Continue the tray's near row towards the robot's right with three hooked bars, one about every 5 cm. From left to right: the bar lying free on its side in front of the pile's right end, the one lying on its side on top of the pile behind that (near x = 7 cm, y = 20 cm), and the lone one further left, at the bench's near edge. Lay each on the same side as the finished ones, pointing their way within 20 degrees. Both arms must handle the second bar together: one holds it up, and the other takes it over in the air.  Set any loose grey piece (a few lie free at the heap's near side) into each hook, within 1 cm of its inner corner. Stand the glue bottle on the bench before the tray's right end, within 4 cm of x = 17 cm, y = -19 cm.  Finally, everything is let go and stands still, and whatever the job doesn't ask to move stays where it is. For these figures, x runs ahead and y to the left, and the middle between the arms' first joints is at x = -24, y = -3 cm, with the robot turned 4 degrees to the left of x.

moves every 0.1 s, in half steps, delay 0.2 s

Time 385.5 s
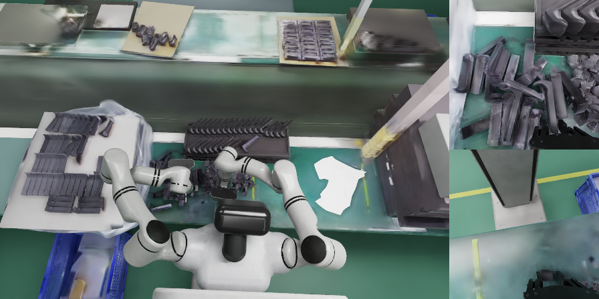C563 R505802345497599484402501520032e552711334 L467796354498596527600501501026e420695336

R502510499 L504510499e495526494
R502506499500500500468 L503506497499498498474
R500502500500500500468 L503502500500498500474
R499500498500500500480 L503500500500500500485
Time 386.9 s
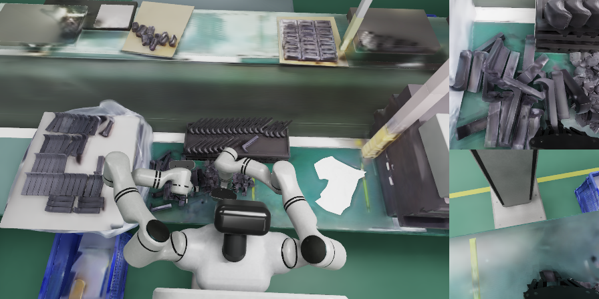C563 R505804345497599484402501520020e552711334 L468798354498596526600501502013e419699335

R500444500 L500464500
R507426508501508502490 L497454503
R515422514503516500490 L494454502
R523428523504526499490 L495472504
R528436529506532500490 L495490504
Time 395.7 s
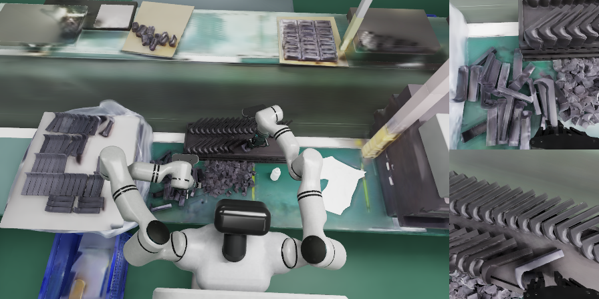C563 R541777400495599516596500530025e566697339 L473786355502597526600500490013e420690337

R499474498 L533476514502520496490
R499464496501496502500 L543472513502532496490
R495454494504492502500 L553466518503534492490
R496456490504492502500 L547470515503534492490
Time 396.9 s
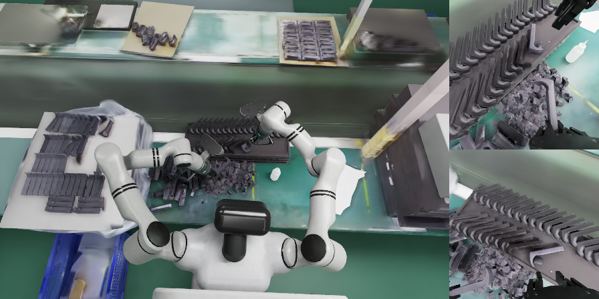C563 R536756393488597522588500548031e581691338 L498770363532593518564493424013e421682337

R488476468507484502500 L527486506503532492490
R488480468505484503500 L524488503503534492490
R490482467505484503500 L521488503502534493490
R490484467505484503500 L521488500502534493490e508532506
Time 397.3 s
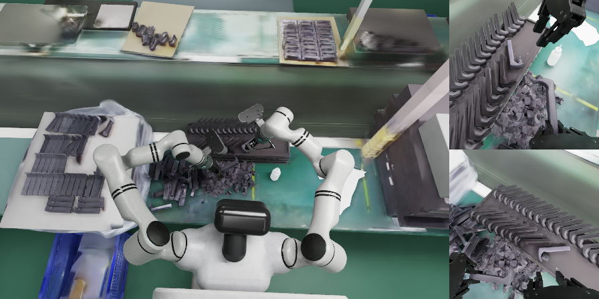C563 R533751386484596524581499558031e586690337 L503767364541590512541494409013e421685337

R488486465505482503500e520516493 L521490500503534492490e509534508
R490488464507484502500e518518493 L519494497502534493490
R487492461507484502500 L516494500503534495490
R487492461505482503500 L518490500505536493490
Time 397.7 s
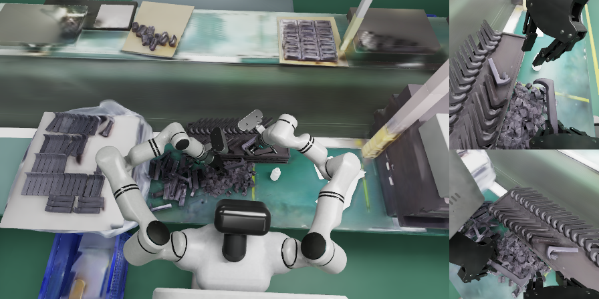C563 R530747380478594526574498567031e591692335 L507764365547588504516496401013e422690338

R490494461505484503500 L517490498505536493490
R490496461507484502500 L517492498503534492490
R487498458507482502500 L514494498503536492490
R488498462505484503500 L511494498503532495490
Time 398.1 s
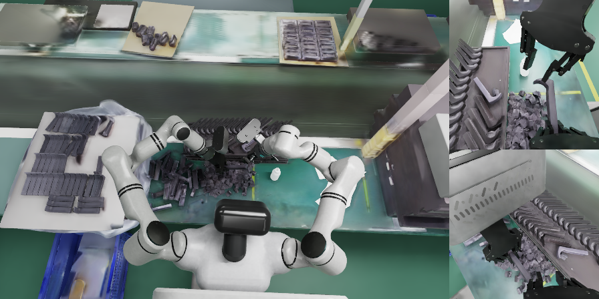C563 R527746371473592528565496576031e594694334 L509763366551586495489501401013e426693340

R493498477503492503500 L510496496502520496490
R494500481503494503500 L510496496502520496490e522514507
R493500480504492502500 L509496498503522497490
R496500480504492502500 L509498498503520497490
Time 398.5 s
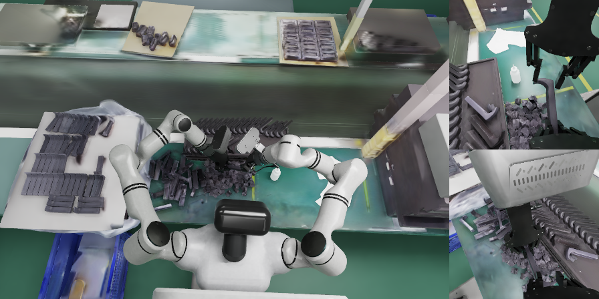C563 R525746365469591528558495581031e596695333 L511762366552584487469504405013e430695341

R498498489 L507498496500514497490
R499500490501496502500 L506498498500510497490
R497500487 L506496498502510496490
R495500485503494500500 L506496498502512499490
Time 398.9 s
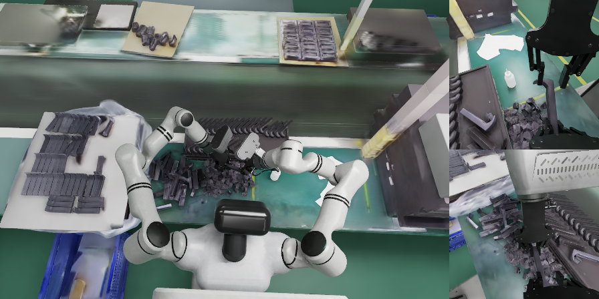C563 R524746362467590529554493584031e597696332 L511761366551584482457507410013e435696343

R495500485503494500500 L507498499502512499490
R498500489 L509498498500510497490
R498500494 L503500497
L503498497
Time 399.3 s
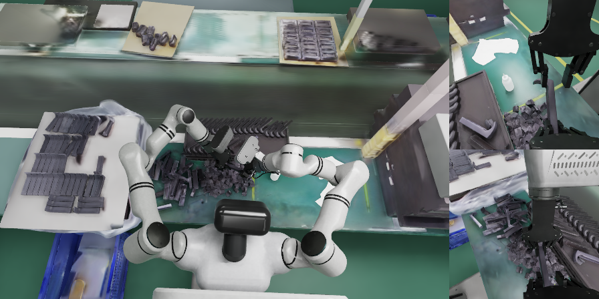C563 R523746359466589529552492585031e598697332 L512761367551583479450509414013e437696344

L503498497
L503500497
L504500499
hold
hold
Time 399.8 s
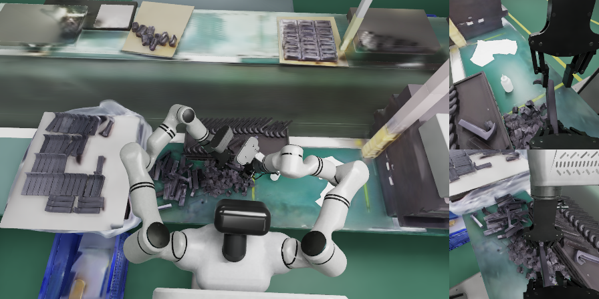C563 R523746359466589529552492585031e598697332 L512761366551583478449509414013e438696344

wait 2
R495516507
R491530514
R492524509
R492520509
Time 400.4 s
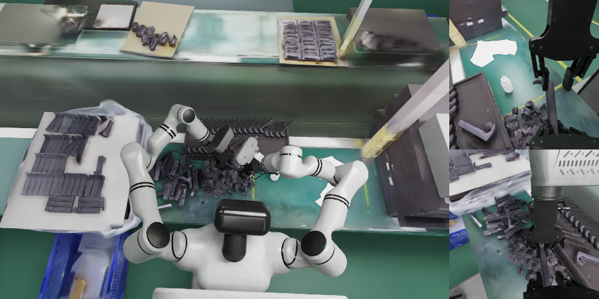C563 R522748360465589529551492585031e597698332 L512761366551583478449509414013e438696344

R492522509
R494524508
R494520508
R497512505
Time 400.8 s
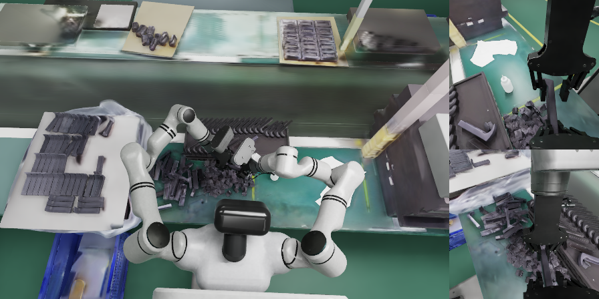C563 R520752361465589529551492585031e596701332 L512761366551583478449509414013e438696344

R497510503
R498512504
R497514505
R497514505
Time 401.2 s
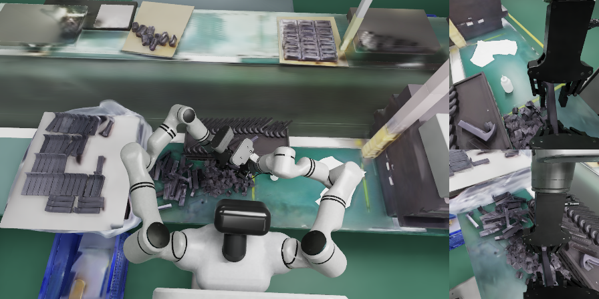C563 R519755362465589529551492585031e596703332 L512761366551583478449509414013e438696344

R495512504
R500508503499498498469
R501504502500498500469
R500502500500500500480
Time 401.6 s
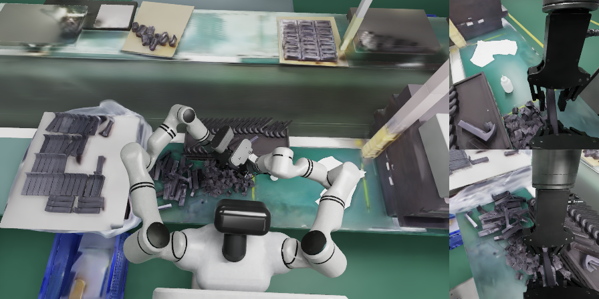C563 R519757363465589529551492586025e595704332 L512761366551583478449509414013e438696344

R501500502500500500489
R501500502500500500489
R501500502500500500489
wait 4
L499500498500500500515
L499500498500500500515
L500500500500500500512
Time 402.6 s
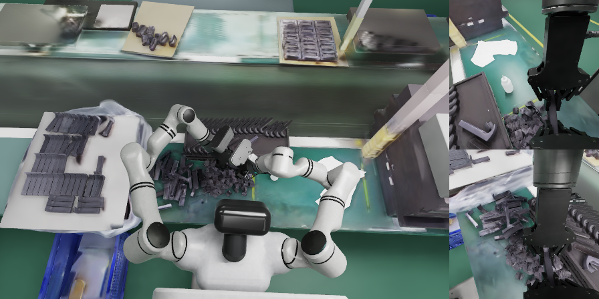C563 R519757363465589528551493586012e595704332 L513761366551583478449509414013e438696344

hold
hold
hold
hold
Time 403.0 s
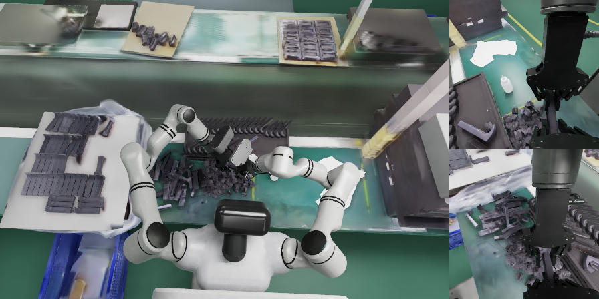C563 R519757363465589528551493586012e595704332 L513761366551583478449509415026e438696344

L477480507
L455462512
L437470513501494502500
L429490504501490504500
L436500500500492506500
R508502509501508502490 L443512489500488506500
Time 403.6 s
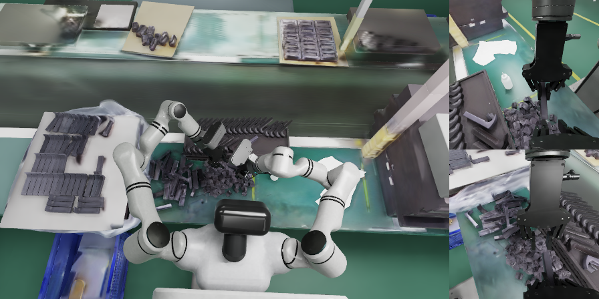C563 R519757363465589528551493586012e595704332 L504756367551583479450509414026e432693342

R514504519503516503490 L443526478501482507500
R516506521504518502490 L435534474499478508500e432522458
R517508522504520502490 L436536476501478510500e439522457
R519508525504522502490 L439538473499478511500
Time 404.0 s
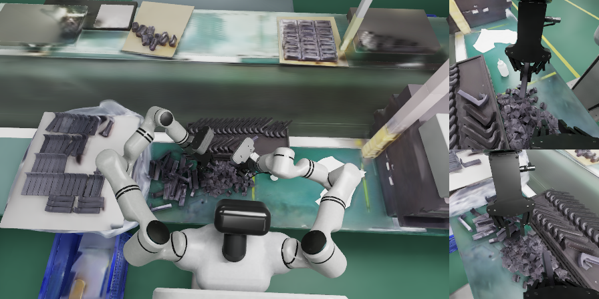C563 R521757366466588532557492581012e596705331 L492759364549586484459506409026e421694336

R519508525504522502490 L439538473499478511500
R512506514503512500490 L461522486500486506500
R511506512501514502490 L460524484500486506500
R514508519503520503490 L452530478501480507500
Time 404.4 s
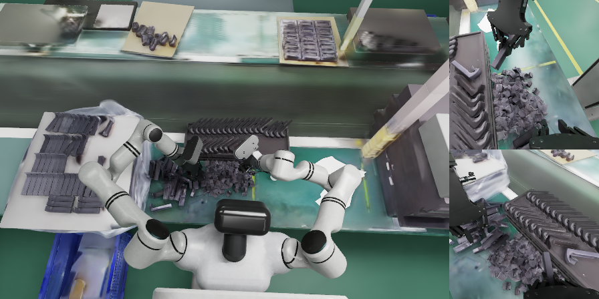C563 R524758371470587540569491572012e597707331 L481766358545589490472503404026e409696328

R518508524505522503490 L438538469499478511500
R511506512504514502490 L460524482501486507500
R511506512501514502490 L461524483501486507500
R513508518503520503490 L451532477499482508500e473508457
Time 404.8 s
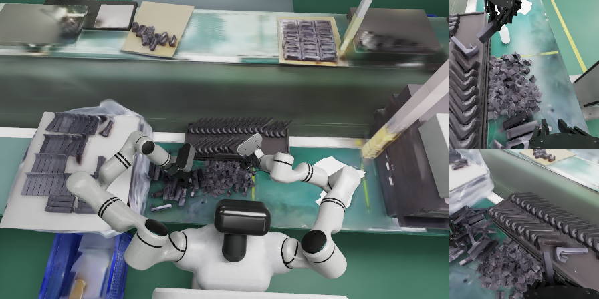C563 R527759376474585546579491561012e597709330 L472772353541591495484502401026e403696319

R518508521504522502490 L438538469498478510500e471508448
R509506511503512500490 L462524480498486507500
R508504512501514502490 L461524483501486507500
R512506516503520503490 L453530477499482508500
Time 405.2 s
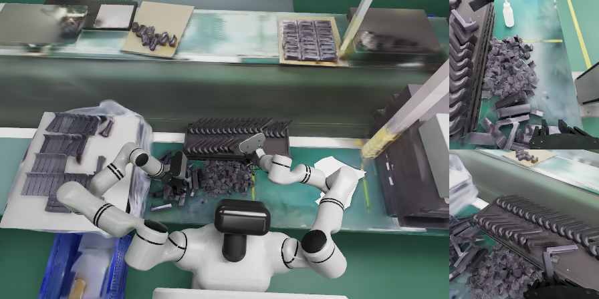C563 R530760380479583551586491550012e596710330 L463778349537593499496500400026e398697311

R516508521504524502490e483522499 L439538466499478511500
R509506511503514500490e487518498 L462524480501486507500
R508506509503514503490 L460526479498488507500
R512506516504522505490 L455534478499482508500
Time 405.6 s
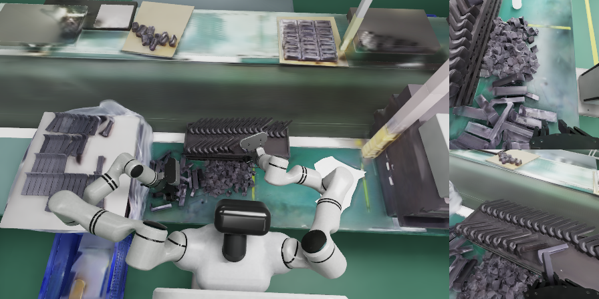C563 R533761383485582556592491537012e593713330 L455784344531595503508501400026e394696304

R513508518504524502490 L446542468498480510500
R516506521505528503490 L458548476500484506500
R517506525507532505490 L464554481500488506500
R518508527507534505490 L484534488500494503500
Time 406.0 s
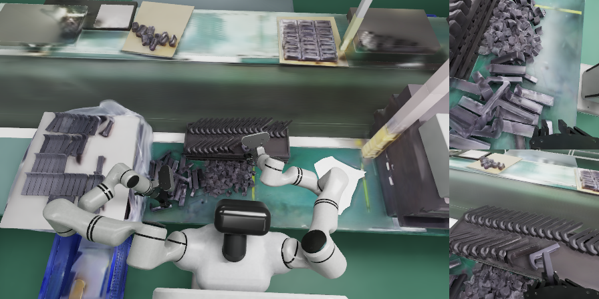C563 R536762387492580560598493521012e590715330 L446791340526596506520501402026e392696297

R515508524507536505490 L497510497
R514506522505536503490
R511506522505534503490
R510506521507534505490
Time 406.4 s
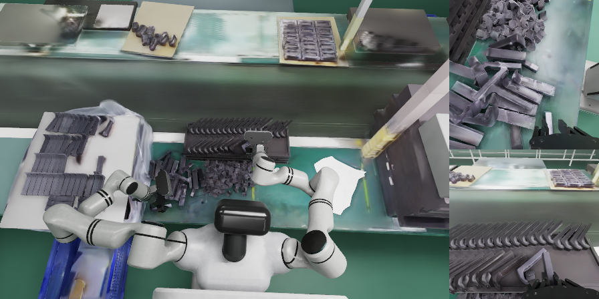C563 R540763393506576564600497494012e584718331 L442796337524597507524501403026e392699294

R510506518507534505490
R510504518507534505490
R510504518507536505490
R509504516507536505490e456476514
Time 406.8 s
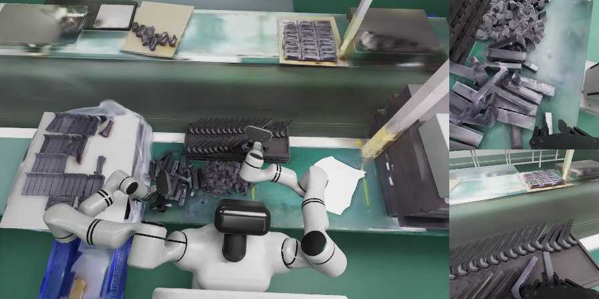C563 R544765397521574564595502468012e575718333 L442796337524597507524501403026e392699294

R506504513507536505490e456468514
R506498516505534503490
R505500515505534503490
R502502511507534505490
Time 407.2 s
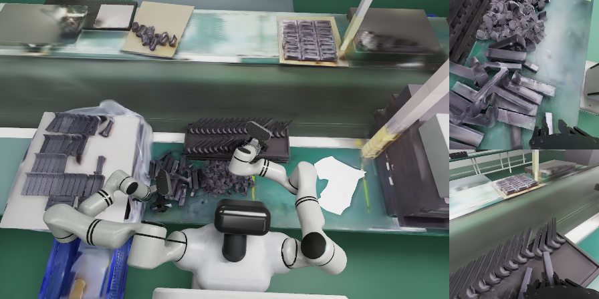C563 R547766401535572560582508443012e566715334 L443796337524597507524501403026e392699294

R501502510507534505490e443466502
R499510508507530505490e446466499
R498514510505524503490
R497514503503512500490
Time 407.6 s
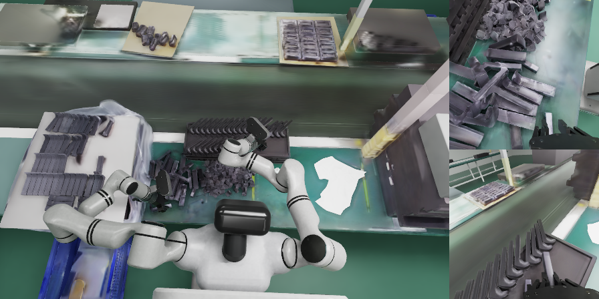C563 R549767403548571552563513424012e555711335 L443796337524597507524501403026e392699294

R492512499
R496514501
R498514501500502500490
R499514498
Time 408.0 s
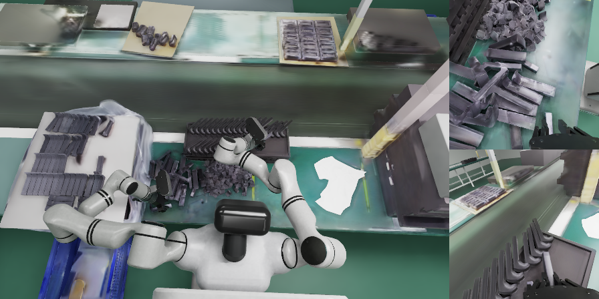C563 R549769404551570549557515419012e549709334 L443796337524597507524501403026e392699294

R496514498
R497514500501502502490e494494500
R500510500e496490501
hold
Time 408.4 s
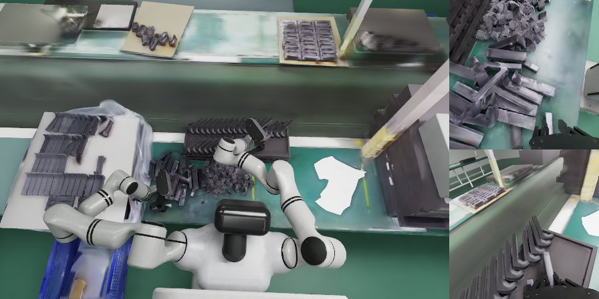C563 R549772404552570549556516418012e548709333 L443796337524597507524501403026e392699294

hold
hold
hold
R498504501
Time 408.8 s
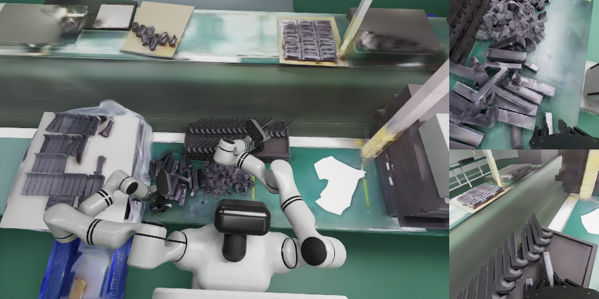C563 R549773404552570549555516418012e548709333 L443796337524597507524501403026e392699294

R496510501504500502490
R494514500
R497516497
R499514498
R500512500e489498496
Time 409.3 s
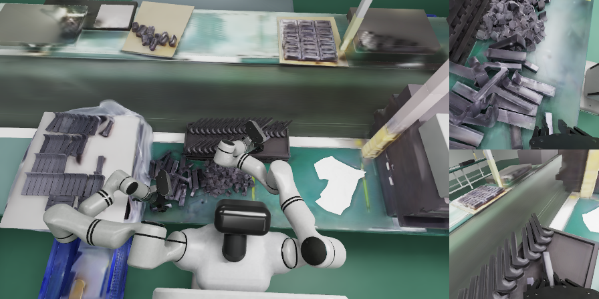C563 R549775404551570550555518418012e548709333 L443796338524597507524501403026e392699294

R500510500e490496498
R497510497
R500500500
R500500500
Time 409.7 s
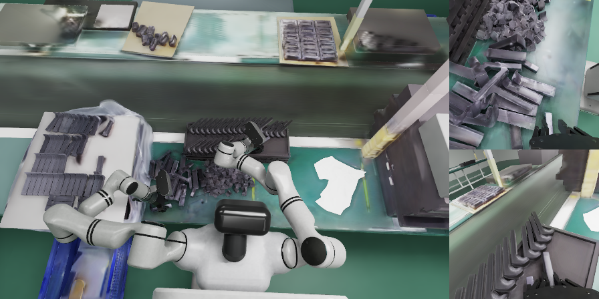C563 R549776405552569550555518419012e547709333 L443796338524597507524501403026e392699294

hold
hold
R499502498500500500514
R499502498500500500507
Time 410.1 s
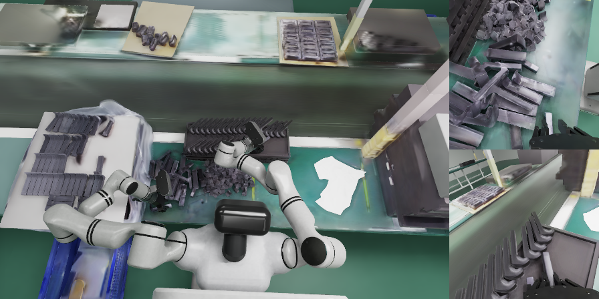C563 R549776405551569550555518418012e547709333 L443796338524597507524501403026e392699294

hold
hold
hold
hold
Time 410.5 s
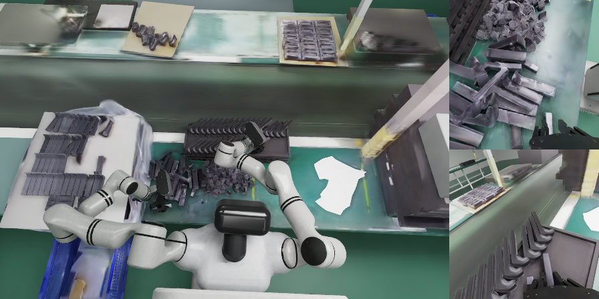C563 R549776405551570550555518419019e547709333 L443796338524597507524501403026e392699294

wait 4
R496476495
R495452491499498498500
R490448482493488501514
R488458474489480502514
R494480463483476504510
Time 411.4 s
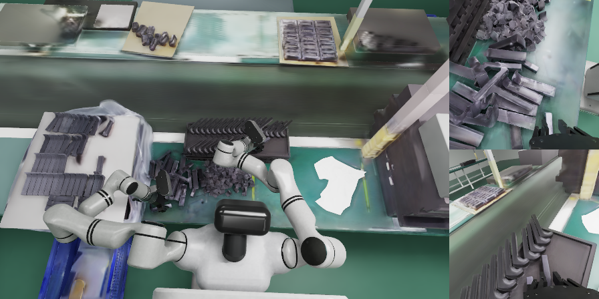C563 R547771403550570551557517420021e550707334 L443796338524597507524501403026e392699294

R493492458480472504500
R493500456479470503500
R492502457479468503500
R492504457477470504500
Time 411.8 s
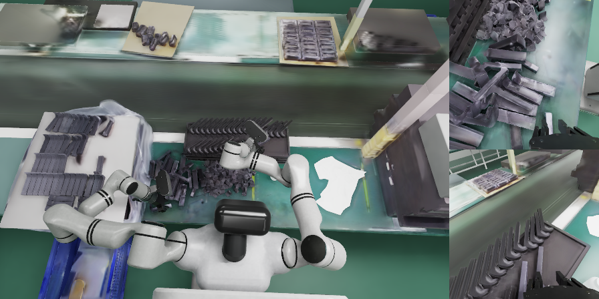C563 R544768395539578550571509431032e561705337 L443796338524597507524501403026e392699294

R492504457477470504500
R490506458479468503500
R490508458480468504500
R489510460478470506500
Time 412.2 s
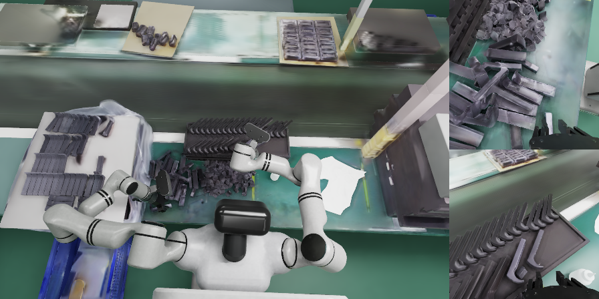C563 R541769386525586544586501449032e570705338 L443796338524597507524501403026e392699294

R489512460477470504500
R487514461477468504500
R487514461478468506500
R487516461480468504500
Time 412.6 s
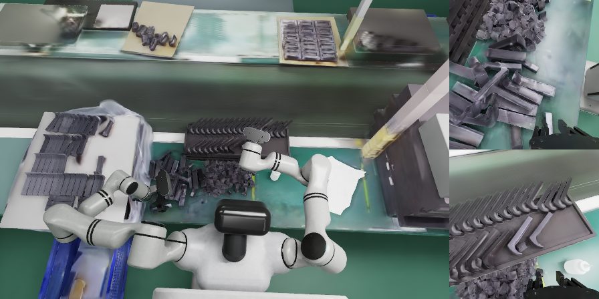C563 R539771378514593534595496470032e576705337 L443796338524597507524501403026e392699294

R487518461480468504500
R487520461478470506500
R488520462477470504500
R490522464477470504500
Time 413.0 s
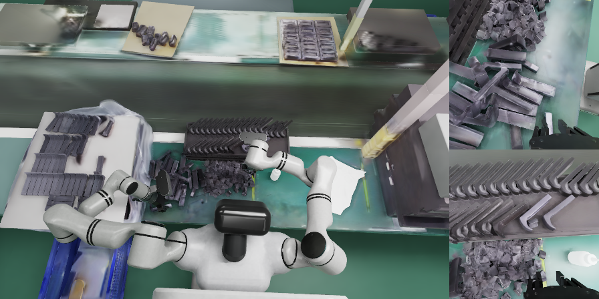C563 R536775369504598521600497495032e580706336 L443796338524597507524501403026e392699294

R487524464478470506500
R486528462477468504500
R484528463477468504500
R485530465477470504500
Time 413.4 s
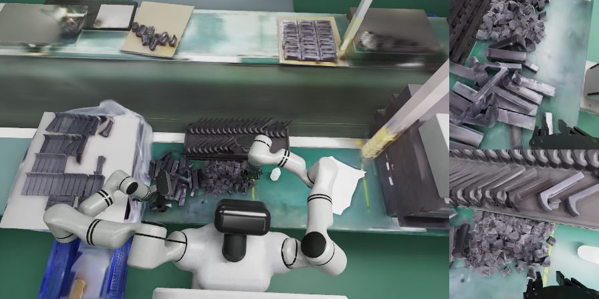C563 R534780362499600505598500519032e581708336 L443796338524597507524501403026e392699294

R485530465480470504500
R487528466481472503500
R488526471481474503500
R491514484489486502500
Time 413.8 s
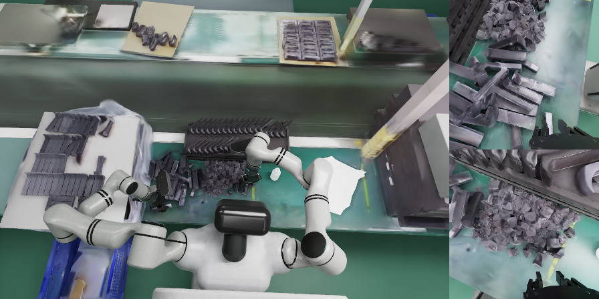C563 R531786355497599489592507540032e578710336 L443796338524597507524501403026e392699294

R495504494499450508500
R497500500503406516500
R499498498503396519500
R500498500503396519500e499504498
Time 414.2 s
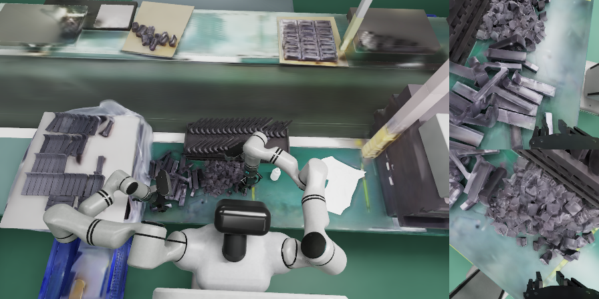C563 R530789352497598482573514567032e575711336 L443796338524597507524501403026e392699294

R501498502504394517500e499506498
R500500500503396519500
R500500500503396519500
R500498500504396517500
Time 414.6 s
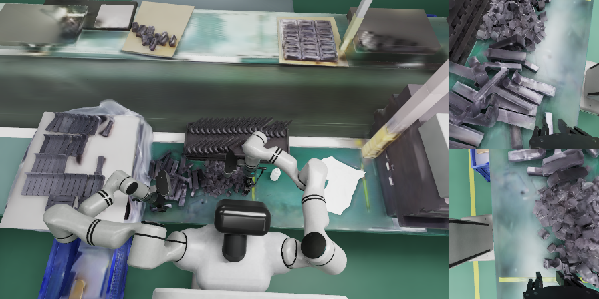C563 R529789352497598482499517598032e575711336 L443796338524597507524501403026e392699294

R500498500504396517500
R500498500503394519500
R501498502503396519500
R500498503503396519500
